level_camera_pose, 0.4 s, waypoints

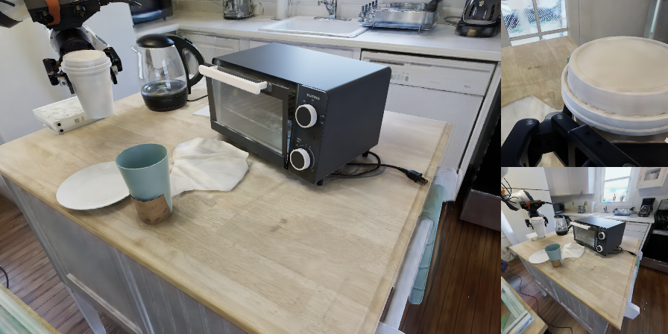R -325 201 647, 51 35 -79, -84 3 -53, 79. Camera 406, -2 54 84, 100 4 0
R419550412551535421416503447079

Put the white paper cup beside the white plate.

R406560413546534418412506453078
